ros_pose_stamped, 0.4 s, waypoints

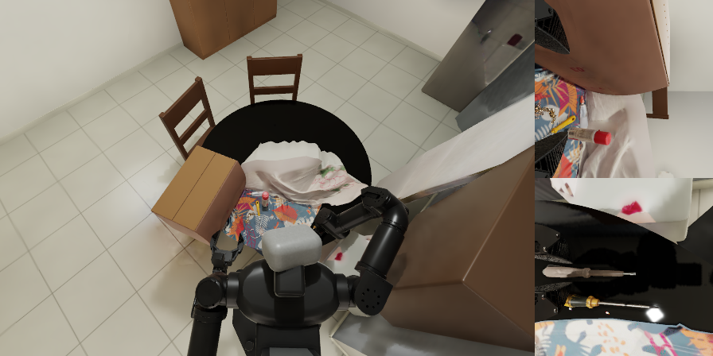R 355 -250 14, 21 -18 -96, 64 77 0, 24. L 271 242 200, 96 -11 -25, -11 -99 -1, 92. Camera -36 59 1340, 46 1 -89, 2 -100 0
right_pose: {position: {x: 0.3552, y: -0.2499, z: 0.0141}, orientation: {x: 0.339, y: 0.930, z: -0.048, w: 0.130}}
right_gripper: {position: 0.0240}
left_pose: {position: {x: 0.2710, y: 0.2416, z: 0.2002}, orientation: {x: 0.790, y: -0.047, z: 0.611, w: 0.030}}
left_gripper: {position: 0.0924}

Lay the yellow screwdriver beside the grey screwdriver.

right_pose: {position: {x: 0.3563, y: -0.2454, z: 0.0584}, orientation: {x: 0.408, y: 0.904, z: -0.024, w: 0.124}}
right_gripper: {position: 0.0316}
